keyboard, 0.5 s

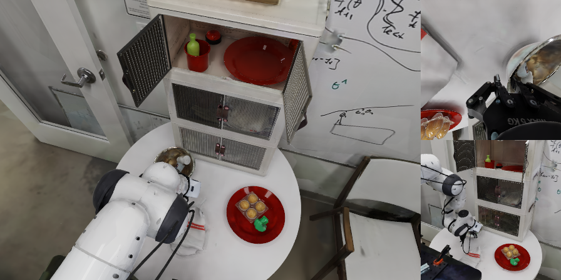R -110 1164 517, 7 89 44, -52 -35 78, 32. Camera 1224, 0 84 54, 100 0 0

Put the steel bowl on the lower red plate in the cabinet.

> a1 w1 x32
